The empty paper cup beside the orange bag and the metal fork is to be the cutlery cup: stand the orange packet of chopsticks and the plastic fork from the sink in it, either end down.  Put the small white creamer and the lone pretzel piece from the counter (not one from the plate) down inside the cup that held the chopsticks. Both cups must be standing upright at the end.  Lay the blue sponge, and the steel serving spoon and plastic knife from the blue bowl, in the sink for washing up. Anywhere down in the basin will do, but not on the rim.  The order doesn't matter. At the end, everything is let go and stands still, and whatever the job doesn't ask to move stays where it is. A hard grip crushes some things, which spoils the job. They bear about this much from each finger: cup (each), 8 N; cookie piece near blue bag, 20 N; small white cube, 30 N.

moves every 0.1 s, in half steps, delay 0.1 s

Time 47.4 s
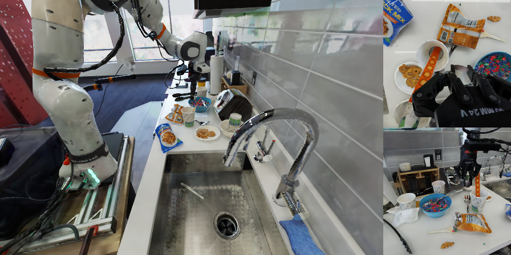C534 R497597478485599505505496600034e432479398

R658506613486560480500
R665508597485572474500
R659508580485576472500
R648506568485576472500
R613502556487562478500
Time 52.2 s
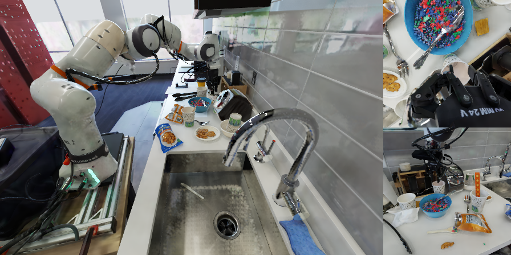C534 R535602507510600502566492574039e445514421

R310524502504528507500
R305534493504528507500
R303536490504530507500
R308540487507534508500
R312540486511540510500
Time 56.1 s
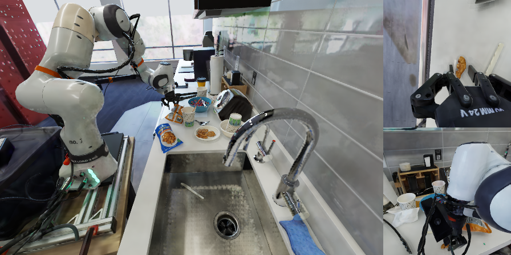C534 R457635517500598520600499508039e414496426

R500506516
R499504514
R498504513
R498504513
R499504510
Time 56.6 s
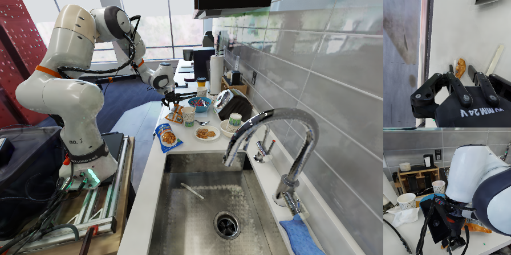C534 R458636518500598521600498508039e415498427

R500504507501502502476
R502504503501502502476
R503502501501502502479
R502498496501500502489
R501498495
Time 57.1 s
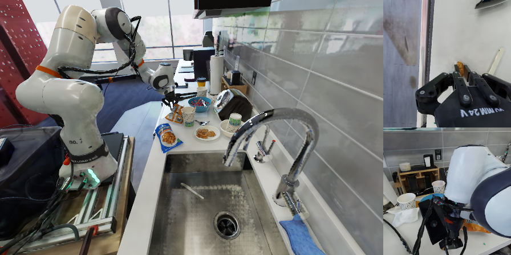C534 R457636520499598522600499508017e415498427

R501498495
R500498496
R500498496
R500498496
R500498496
R500498496
R500498496
R500482496
R500466496
R514432496497494499500
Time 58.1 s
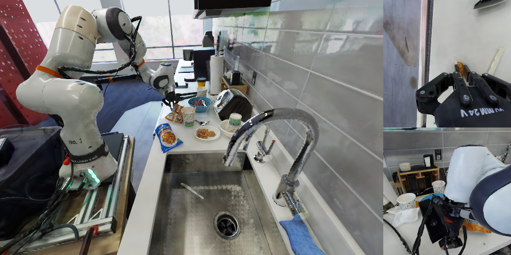C534 R458636520499598522600499507017e416498427

R529400494495488499500
R570378488489474497500
R606368486484462496500
R637380476483460494500
R656398469483462494500
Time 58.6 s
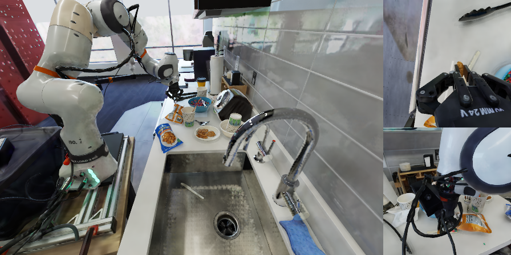C534 R467619521498598520598498519017e418492422

R665420460484468493500
R666434454487474494500
R666442454487476494500
R668446458486476492500
R671458458485472490500
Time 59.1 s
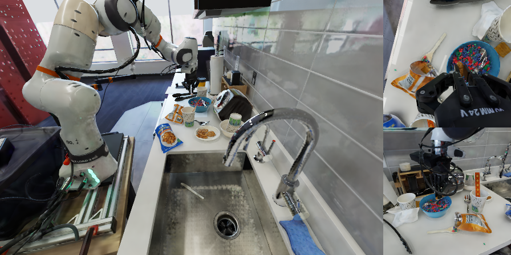C534 R498602513497599515593497537017e429492417

R674468459483466487500
R671490458478454483500
R670510457473446481500
R637522467474452483500
R607526480477460486500
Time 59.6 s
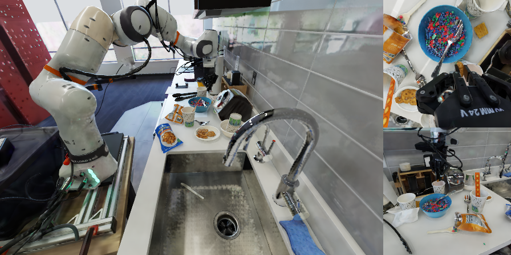C534 R528596503502600508581494558017e441502417

R564520494484474489500
R533510504488484491500
R514500503489492493500
R505494501490496494500
R504492495490498494500
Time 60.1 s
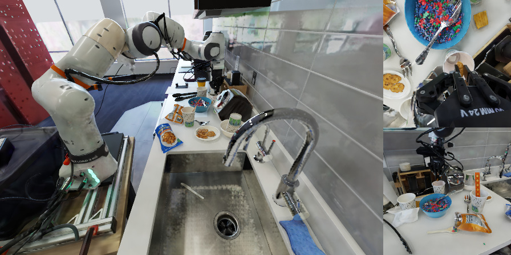C534 R538600502505600505572493569017e448513418

R503494493489498497500
R501498495491498496500
R503500498493500497500
R503504498
hold
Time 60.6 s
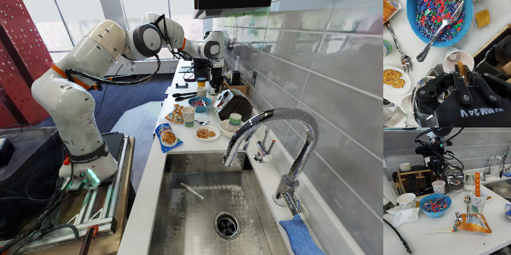C534 R539599502506600501571495571017e448514419

hold
hold
hold
R497496499
hold
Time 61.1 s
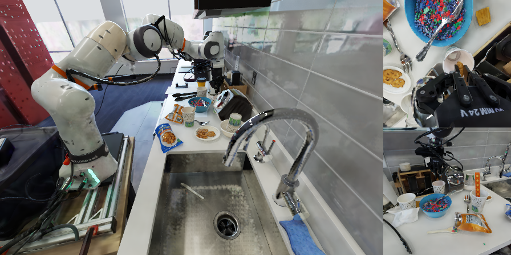C534 R539600502507600500571495570017e448515419

hold
R497510499
R497522499
R500544500
R500564500
R504572502
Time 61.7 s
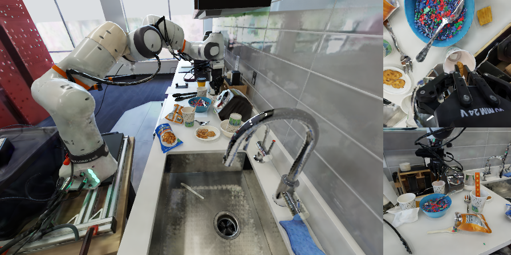C534 R539602501507600499571496570017e448516420

R508574505
R507564508
R508554509
R508538509506500499500
R509526511506500499500
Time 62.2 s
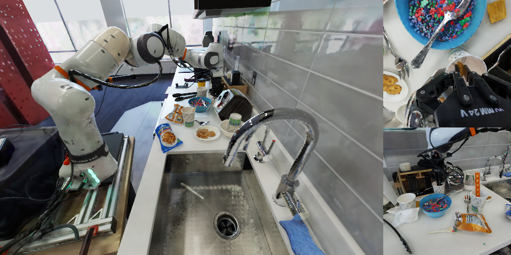C534 R539614500506600497571497570017e449521421

R507516512506500499500
R507508512506500499500
R507506512507500500500
R507506512507500500500
R507506512507500500513
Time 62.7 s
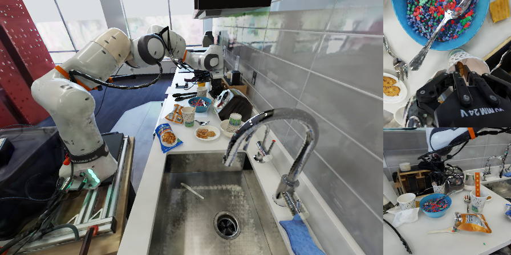C534 R539616500507600497571497570017e449522421

R507506512507500500513
R506506510507500500511
R503506510507500500500
R500486507
R496468505
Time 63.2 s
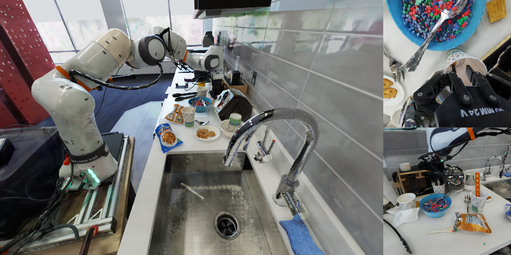C534 R540616501507600499571495570030e449522421

R486430499501502502500
R475396494500504500500
R440392478499516498508
R406402460497528499508
R381444438497546499506
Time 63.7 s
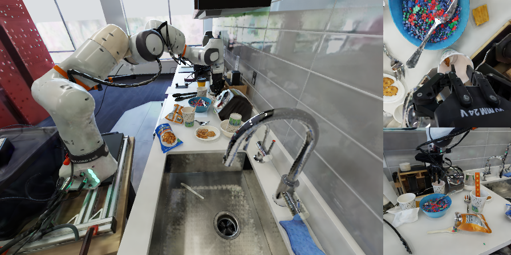C534 R540605504510599503574491567035e447516420

R372482423498560501500
R382524408500574504500
R395548402502582508500
R419546411504570507500
R439534425504554507500
